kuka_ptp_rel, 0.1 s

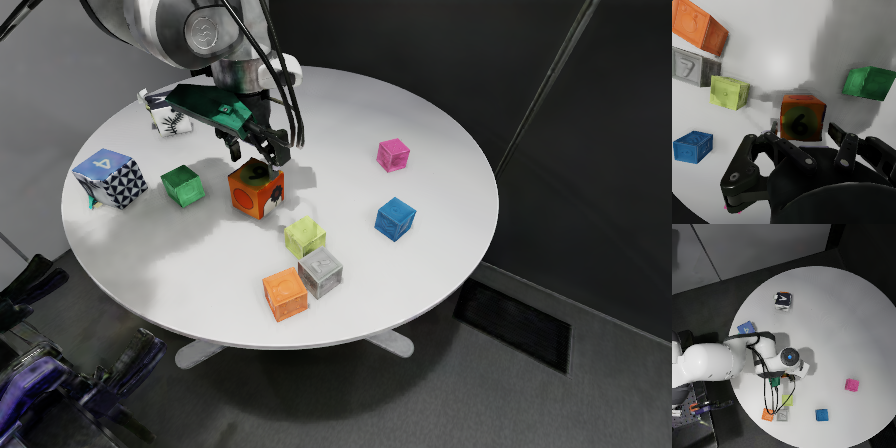R joints -6 40 -1 -110 1 150 -6, 611 -67 91, -1 0 -100, 2 100 0, 88. Camera 242 -422 497, 61 29 -74, 49 -87 7

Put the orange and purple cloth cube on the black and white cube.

PTP_REL {A1 -0.01, A2 0.59, A3 0.01, A4 0.21, A5 0.02, A6 0.39, A7 -0.02}
GRIP(88.2)
